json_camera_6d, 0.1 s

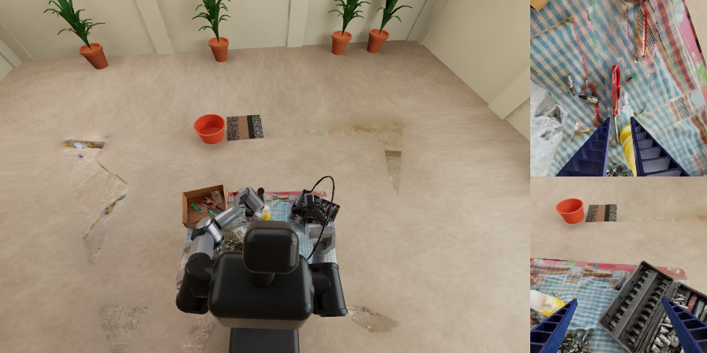R 214 145 1181, -11 -37 92, 99 -11 8, 103. L -73 219 1334, -7 35 93, 48 -80 34, 27. Camera 1308, 0 -56 -83
{"right": {"position": [0.214, 0.145, 1.181], "rotation": [-0.068, -0.925, -0.374, 0.991, -0.106, 0.080], "gripper": 0.103}, "left": {"position": [-0.073, 0.219, 1.334], "rotation": [-0.872, -0.477, 0.112, 0.485, -0.804, 0.344], "gripper": 0.027}}

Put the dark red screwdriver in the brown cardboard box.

{"right": {"position": [0.214, 0.145, 1.181], "rotation": [-0.068, -0.925, -0.374, 0.991, -0.106, 0.080], "gripper": 0.103}, "left": {"position": [-0.075, 0.217, 1.334], "rotation": [-0.873, -0.476, 0.106, 0.481, -0.807, 0.343], "gripper": 0.026}}
